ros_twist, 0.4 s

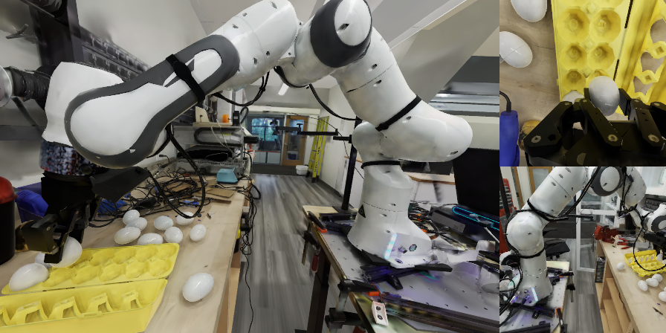R 750 209 96, 25 6 -97, -26 97 -1, 44. Camera 381 470 337, 4 -98 -20, -100 -5 5

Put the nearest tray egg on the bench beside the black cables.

twist: {linear: {x: -0.017, y: -0.082, z: 0.041}, angular: {x: -0.01, y: 0.07, z: -0.05}}
gripper: {position: 0.004}
